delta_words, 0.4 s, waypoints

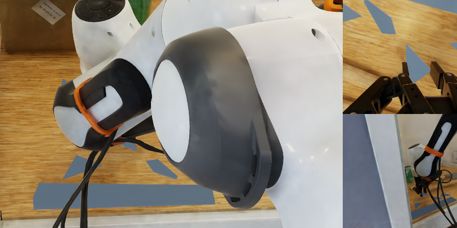R 22 829 625, 15 98 11, -93 18 -31, 37. Camera 870, 11 77 63, 99 -14 0

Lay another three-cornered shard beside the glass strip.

R right 4 down 3 near 38 tipnear 3 ccw 16 tipleft 7 close 37
